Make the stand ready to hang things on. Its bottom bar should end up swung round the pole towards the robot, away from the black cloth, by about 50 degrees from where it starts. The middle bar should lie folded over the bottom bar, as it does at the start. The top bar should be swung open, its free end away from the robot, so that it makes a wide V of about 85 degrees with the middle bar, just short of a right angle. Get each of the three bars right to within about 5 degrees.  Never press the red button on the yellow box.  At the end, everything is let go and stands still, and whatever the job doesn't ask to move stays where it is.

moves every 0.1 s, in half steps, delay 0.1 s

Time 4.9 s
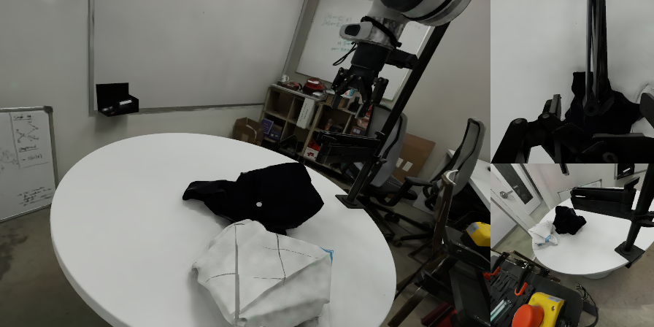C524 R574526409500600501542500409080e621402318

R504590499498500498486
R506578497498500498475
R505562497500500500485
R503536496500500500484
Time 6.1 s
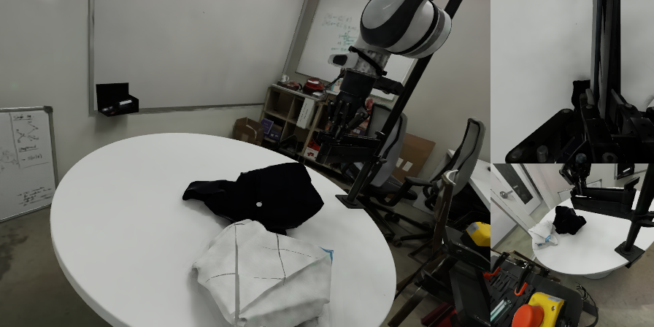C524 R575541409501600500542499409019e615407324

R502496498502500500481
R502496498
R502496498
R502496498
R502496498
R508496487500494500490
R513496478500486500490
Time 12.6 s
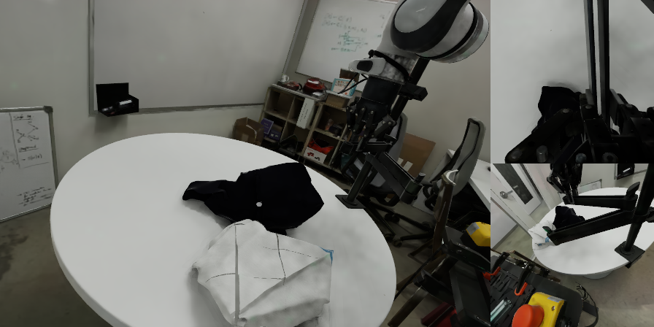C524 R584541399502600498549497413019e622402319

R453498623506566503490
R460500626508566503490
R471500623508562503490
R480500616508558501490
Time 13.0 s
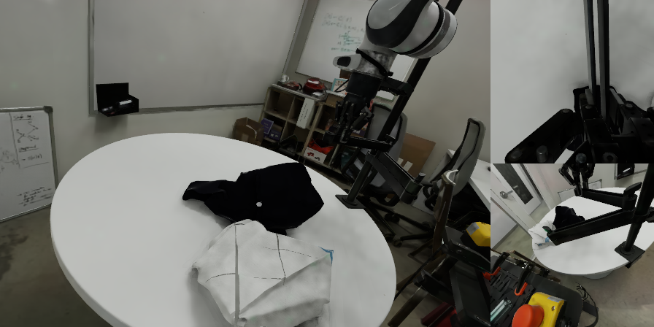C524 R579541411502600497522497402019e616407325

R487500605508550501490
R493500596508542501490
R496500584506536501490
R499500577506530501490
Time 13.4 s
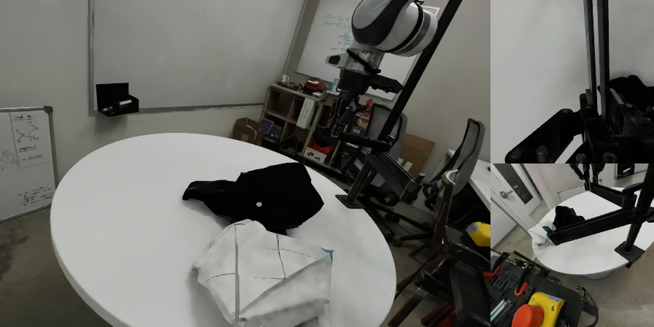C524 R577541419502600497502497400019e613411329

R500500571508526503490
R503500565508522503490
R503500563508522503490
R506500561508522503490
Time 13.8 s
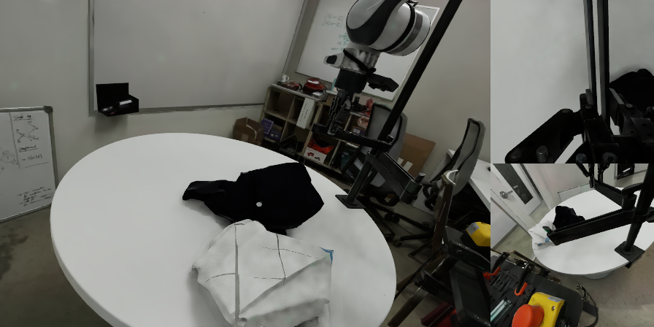C524 R577541424502600497491497400019e611414331

R505500563508522503490
R506500555506516503490
R505500549506512503490
R506500545506510503490
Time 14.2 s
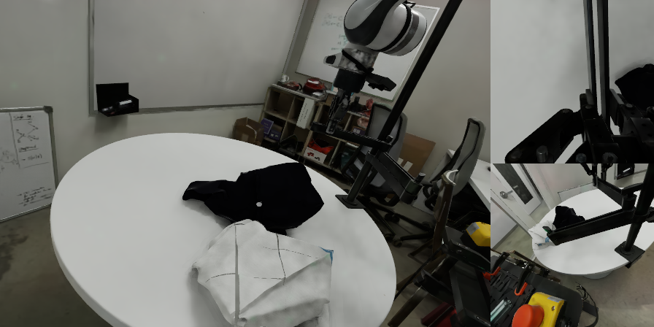C524 R577541427502600497485497401019e611415333

R504500543508508503490
R504500541508508503490
R504500541508508503490
R505500539508506503490
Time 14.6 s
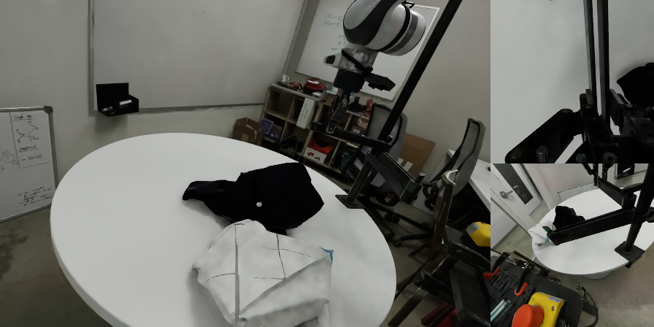C524 R577541428501600497483497402019e611416333

R504500533506502501490
R504502527
R503502525
R503502523
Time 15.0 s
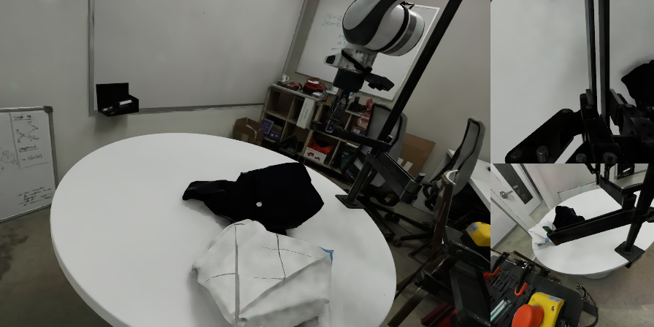C524 R577541429501600497480498402019e610416334

R503502523
R503502523
R503502523
R503502523
R503502523
R503502523
R503502523
R503502523
R502502512506492501523
R500502502506484501523
R500490502506484501540
R499486492504484501540
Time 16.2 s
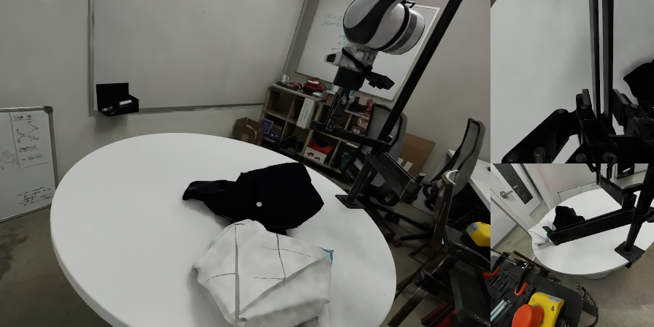C524 R577539431500600499480499402031e611416333

R499460482500486500540
R498438473498486498540
R498416467496486497534
R497402465496488497525
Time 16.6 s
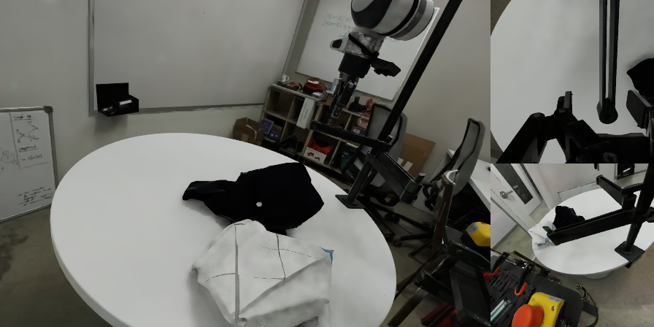C524 R577528434499600502482502402066e614413331

R495440463496490497517
R493482463495492495508
R491522462495492495500
R491544466495492493500
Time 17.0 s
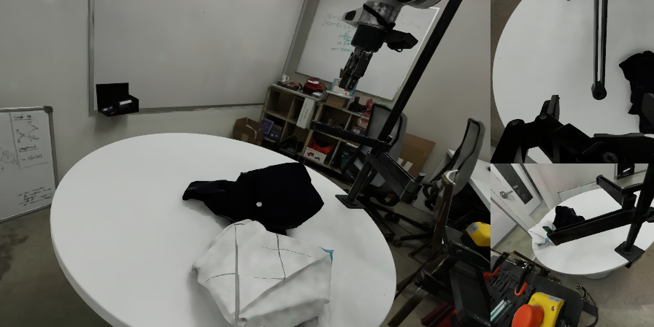C524 R578512434498600502483502401087e618407327

R488550468495492493500
R488550468495492493500
R489544474497494495500
R492530485
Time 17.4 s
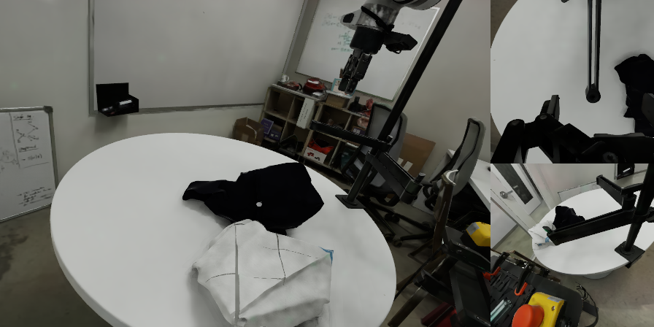C524 R577515431500600500485500401087e617407326

R496514497
R499502506
R499496508
R499496506
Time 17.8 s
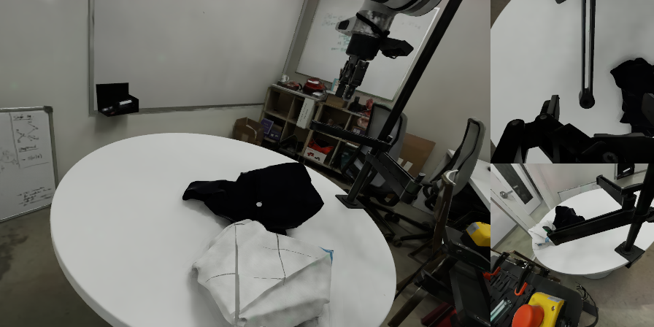C524 R577519429501600499487499401087e616408327

R501496504
hold
hold
hold
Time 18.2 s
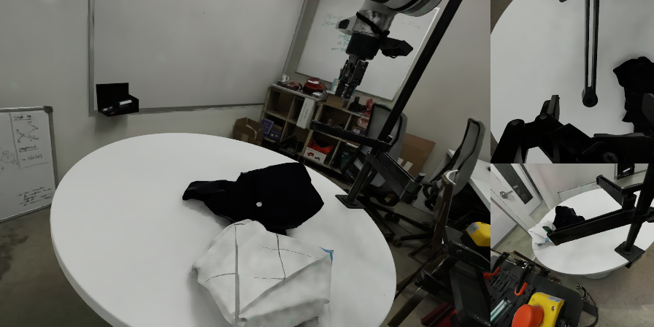C524 R577518430501600500486500401087e616408327

hold
R499498496
R499498496
R499498496
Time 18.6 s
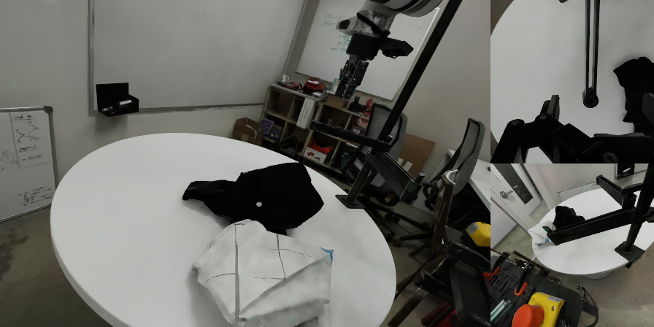C524 R577519430501600500486500401087e616408327

R500498498
R500498498
hold
hold
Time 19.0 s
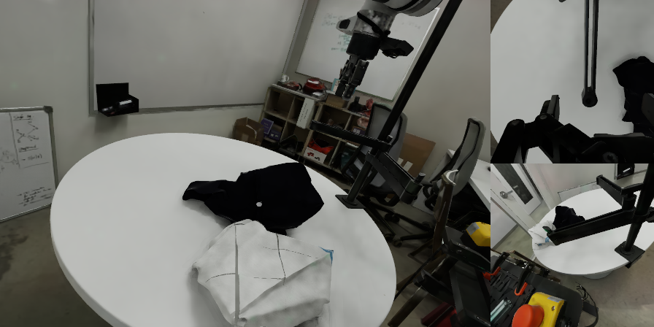C524 R577518430500600500486500401087e617408327

hold
hold
hold
hold
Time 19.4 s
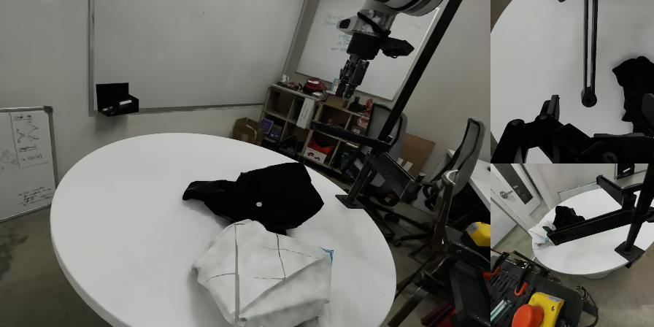C524 R577518430500600500486500401087e617408326

hold
hold
hold
hold
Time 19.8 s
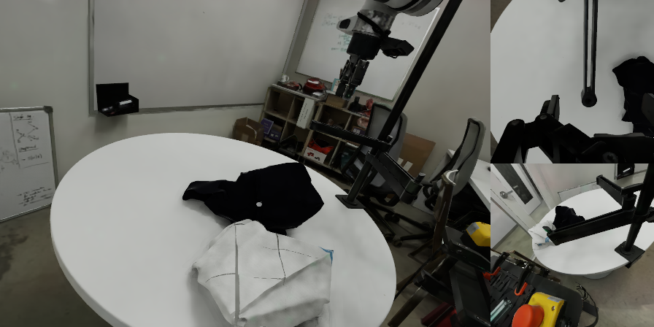C524 R577518430500600500486500401087e617408326

hold
hold
hold
hold
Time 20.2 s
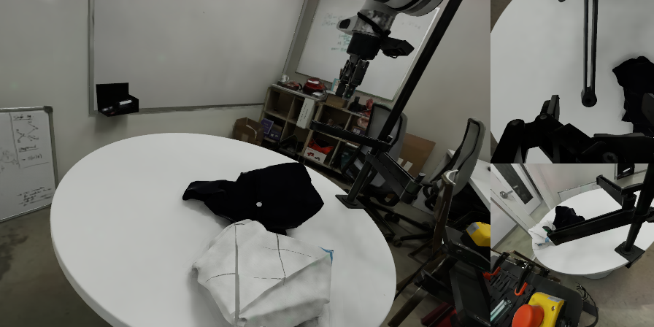C524 R577518430500600500486500401087e617408326

done
